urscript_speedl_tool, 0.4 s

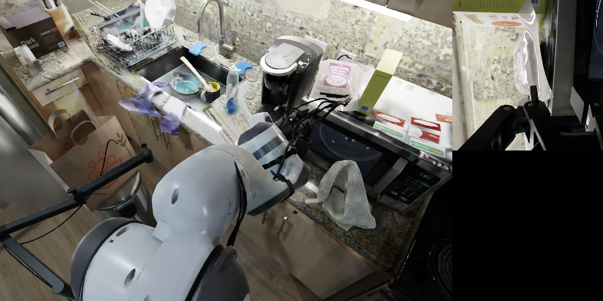R 256 582 593, 73 8 68, -5 100 -6, 40. Camera 889, 0 79 61, 100 0 0

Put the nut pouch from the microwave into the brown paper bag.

speedl(in_tool([-0.001, 0.000, 0.081, 0.00, 0.00, 0.00]), a=5)
rq_move(139)
